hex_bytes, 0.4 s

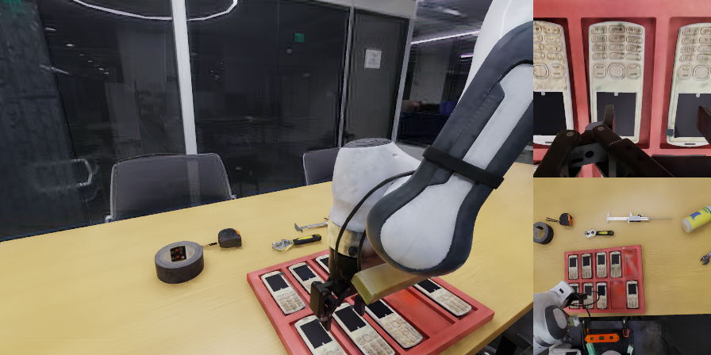R 147 416 388, 0 100 1, -91 0 -41, 73. Camera 473, 0 31 95, 100 0 0

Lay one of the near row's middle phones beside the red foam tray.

80447390480D80F81C1F0
